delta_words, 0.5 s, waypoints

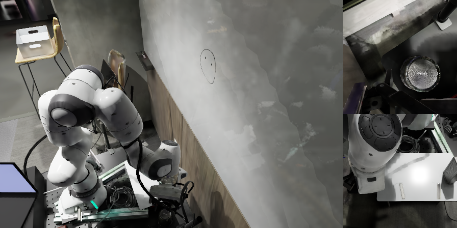R -27 1022 466, -6 91 -42, -99 0 15, 89. Camera 1107, 0 67 74, 100 0 0

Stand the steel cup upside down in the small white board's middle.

R down 19 away 1 tipaway 0
